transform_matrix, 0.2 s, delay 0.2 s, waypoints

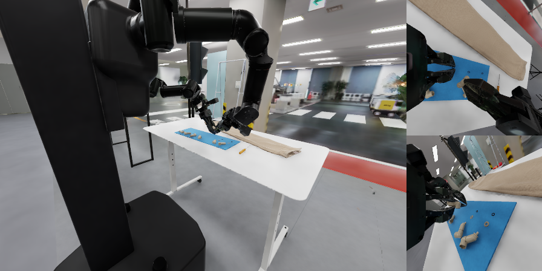R 428 -101 83, 32 81 -48, -75 -10 -66, 15. L 465 -55 36, 12 -49 -86, -97 -25 1, 7. Camera -281 -703 361, 66 67 -33, 71 -70 0
right matrix: 0.584 -0.745 0.322 0.428 -0.573 -0.098 0.813 -0.101 -0.575 -0.660 -0.484 0.083; gripper: 0.015
left matrix: 0.221 -0.968 0.120 0.465 -0.832 -0.251 -0.495 -0.055 0.509 0.009 -0.861 0.036; gripper: 0.007

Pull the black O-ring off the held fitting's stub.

right matrix: 0.587 -0.742 0.323 0.427 -0.572 -0.098 0.815 -0.101 -0.573 -0.663 -0.482 0.083; gripper: 0.000
left matrix: 0.216 -0.969 0.118 0.462 -0.836 -0.246 -0.491 -0.060 0.505 0.007 -0.863 0.019; gripper: 0.005
